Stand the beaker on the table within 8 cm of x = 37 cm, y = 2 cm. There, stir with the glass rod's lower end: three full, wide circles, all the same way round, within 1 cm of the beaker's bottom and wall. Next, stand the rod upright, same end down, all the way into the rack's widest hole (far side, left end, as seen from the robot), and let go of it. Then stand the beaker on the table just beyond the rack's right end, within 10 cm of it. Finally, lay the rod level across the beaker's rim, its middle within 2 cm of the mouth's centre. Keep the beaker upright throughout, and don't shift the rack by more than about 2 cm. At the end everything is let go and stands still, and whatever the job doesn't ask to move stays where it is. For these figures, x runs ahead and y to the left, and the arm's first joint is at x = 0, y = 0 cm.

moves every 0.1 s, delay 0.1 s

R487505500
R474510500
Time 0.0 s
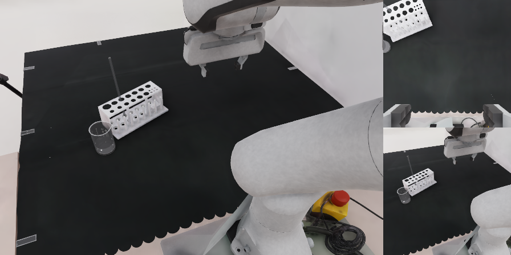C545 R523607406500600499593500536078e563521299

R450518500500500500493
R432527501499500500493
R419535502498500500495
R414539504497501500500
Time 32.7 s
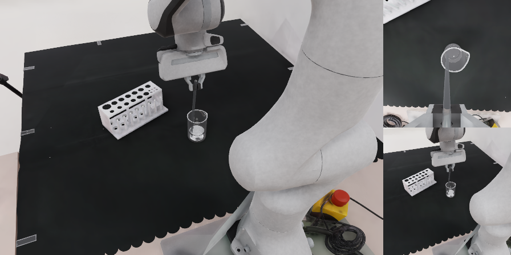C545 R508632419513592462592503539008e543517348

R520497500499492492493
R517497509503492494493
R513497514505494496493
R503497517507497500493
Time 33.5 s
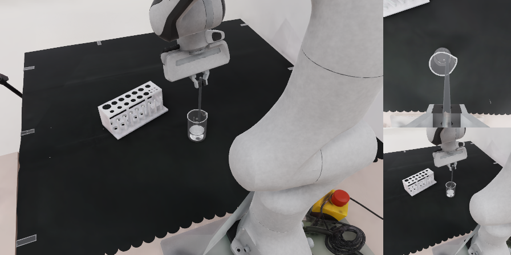C545 R511632425519594473589495546008e543517348

R477497493496509511493
R481497486493508509493
R486497481490507507493
R495497478489504503493
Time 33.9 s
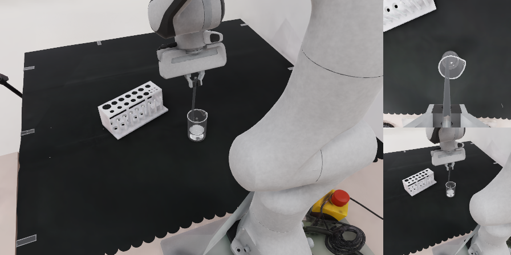C545 R507632423511594469592502539008e543517348

R502497477488501500493
R509497483491498496493
R514496488493495494493
R518497498498493493493
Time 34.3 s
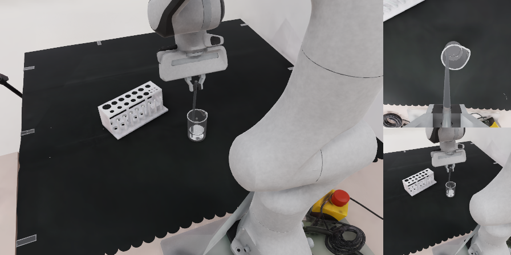C545 R509632419514591462592502539008e543517348

R520497505501492493493
R511497511504495497493
R502497513505497501493
R498497511504499502493
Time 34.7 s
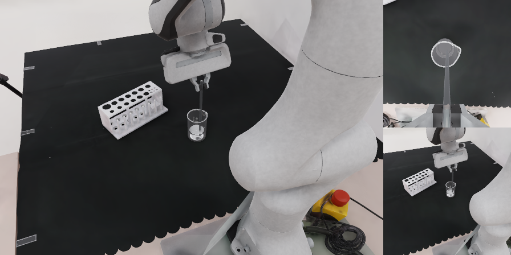C545 R512632421521592466589496544008e543517348

R499497507503499501493
R500497504
R501497502
R500497502
